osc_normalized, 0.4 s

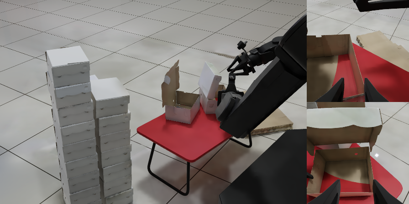R 505 -322 148, 61 63 -47, 72 -69 0, 39. L 452 -229 83, 54 -78 -33, -82 -57 0, 24. Camera -272 1057 871, 58 -65 -49, -75 -66 -1

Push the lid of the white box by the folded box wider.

[0.048, 0.055, 0.017, 0.000, 0.000, 0.000, 0.19, 0.012, -0.025, 0.004, 0.006, -0.006, -0.004, 0.52]
